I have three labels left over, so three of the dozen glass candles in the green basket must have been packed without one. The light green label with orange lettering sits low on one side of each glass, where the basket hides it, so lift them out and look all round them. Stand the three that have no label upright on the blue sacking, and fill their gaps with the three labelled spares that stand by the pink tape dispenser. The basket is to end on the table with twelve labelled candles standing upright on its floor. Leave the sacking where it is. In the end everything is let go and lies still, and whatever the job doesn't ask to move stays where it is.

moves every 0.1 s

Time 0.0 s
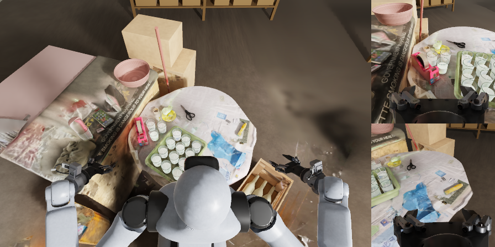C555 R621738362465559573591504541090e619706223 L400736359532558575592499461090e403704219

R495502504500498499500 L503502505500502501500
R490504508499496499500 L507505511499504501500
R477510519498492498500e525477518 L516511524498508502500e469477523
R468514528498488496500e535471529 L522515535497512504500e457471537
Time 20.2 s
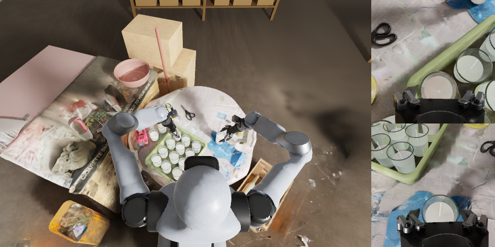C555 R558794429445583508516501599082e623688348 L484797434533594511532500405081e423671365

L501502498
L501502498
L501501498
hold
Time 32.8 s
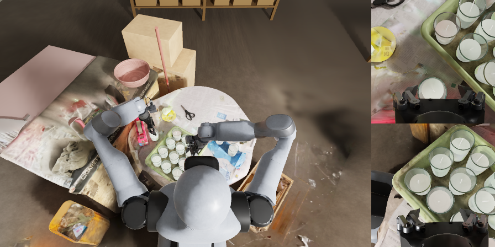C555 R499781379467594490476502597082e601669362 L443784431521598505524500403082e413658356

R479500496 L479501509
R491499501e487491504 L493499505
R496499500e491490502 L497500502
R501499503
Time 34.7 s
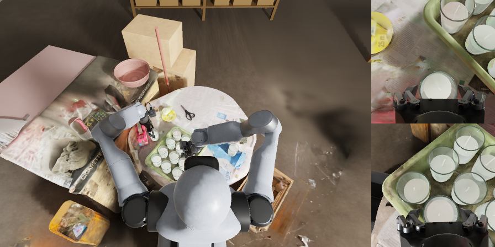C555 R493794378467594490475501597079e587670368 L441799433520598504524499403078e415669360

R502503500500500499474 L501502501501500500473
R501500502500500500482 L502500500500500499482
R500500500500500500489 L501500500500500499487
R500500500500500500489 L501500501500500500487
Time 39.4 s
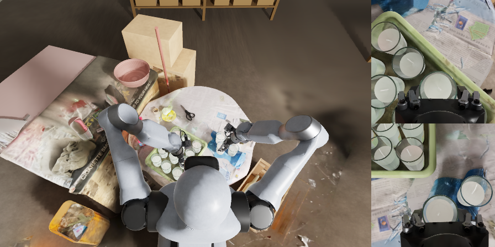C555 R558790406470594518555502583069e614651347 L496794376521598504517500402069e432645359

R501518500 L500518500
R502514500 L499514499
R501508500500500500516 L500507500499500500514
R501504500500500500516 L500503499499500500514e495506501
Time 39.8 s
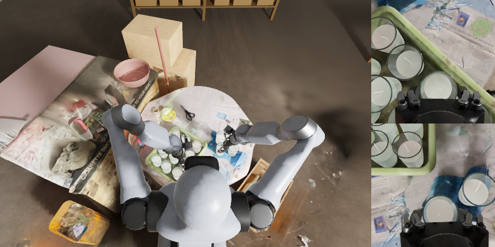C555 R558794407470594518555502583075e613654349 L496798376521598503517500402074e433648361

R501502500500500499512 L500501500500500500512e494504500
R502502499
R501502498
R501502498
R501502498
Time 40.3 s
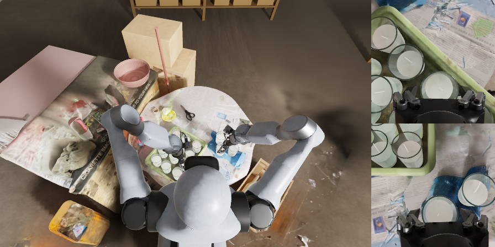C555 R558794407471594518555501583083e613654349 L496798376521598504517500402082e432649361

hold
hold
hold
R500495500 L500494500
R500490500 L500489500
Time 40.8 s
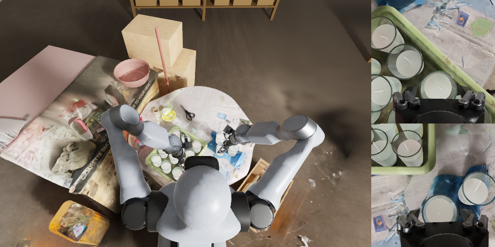C555 R558794406471594518555501584083e613653348 L496797376521598503517500402082e431648360

R499475501 L500475501
R500465500 L500465500
R507456496 L492455500
R515452490 L483450498
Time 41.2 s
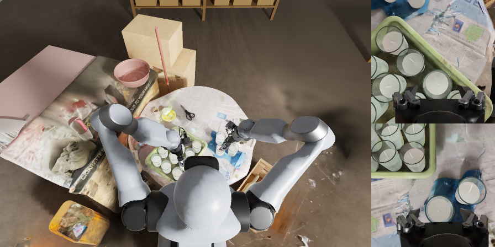C555 R560779405471594517555502584083e616645340 L494782375521598503517499401082e426638352

R527455483 L468454497
R533459478 L457460495e475463452
R531467479 L458468493e482468456
R525472483 L464473495
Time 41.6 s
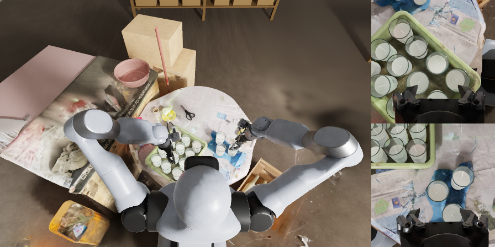C555 R573764397471594517555501584083e624637322 L479767373521598503517500401082e417625335

R517481489 L476482497
R510488493e496487487 L485489499
R504494496e493489496 L493495499e503492492
R502498499 L498499499e506494497
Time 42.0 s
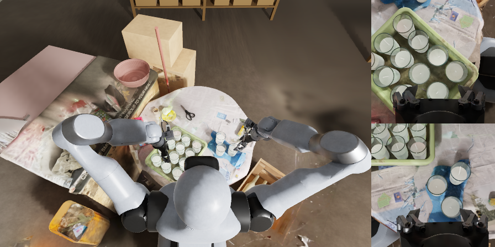C555 R577760394472594518555501583083e624634316 L474763372521598504517500401082e415622328

hold
hold
hold
hold
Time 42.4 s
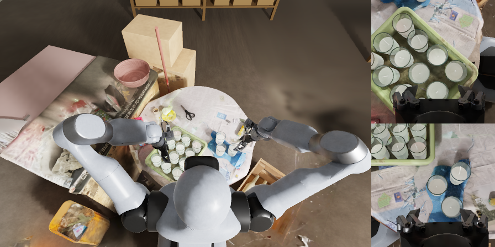C555 R577760394471594518555501583083e624634316 L474763372521598503517500402082e415621328

hold
hold
hold
hold
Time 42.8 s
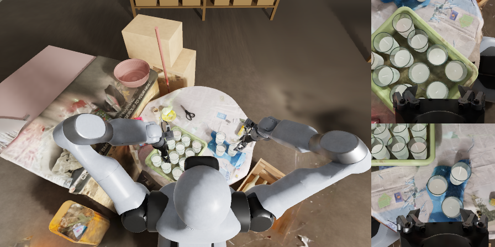C555 R577760394471594518555501583083e624634316 L474763372521598503517500402082e415621328

hold
hold
hold
hold
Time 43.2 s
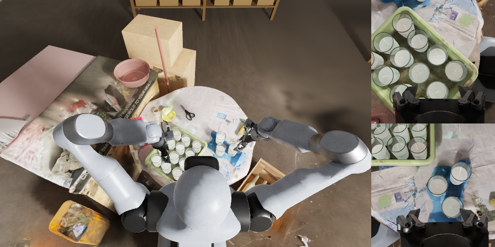C555 R577760394471594518555501583083e624634316 L474763372521598503517500402082e415621328

done
